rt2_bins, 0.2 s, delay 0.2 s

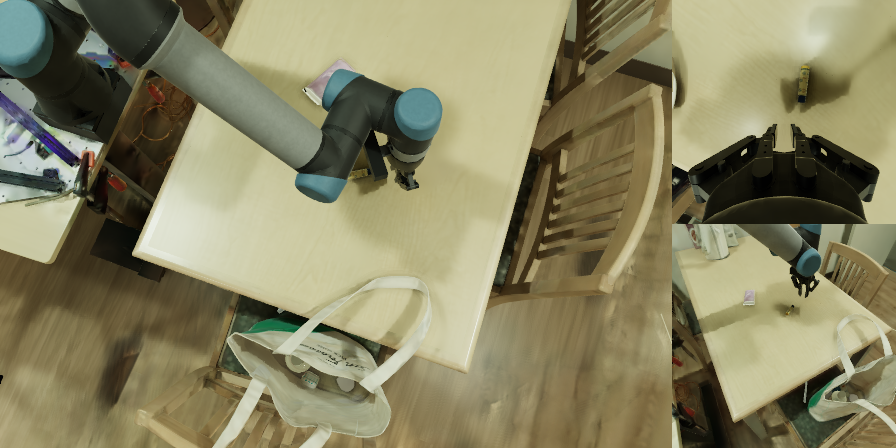R 695 57 72, 0 -1 -100, -57 82 0, 22. Camera 681 -322 1119, -7 21 -97, 95 31 0

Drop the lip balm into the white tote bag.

0 120 127 127 129 128 126 105
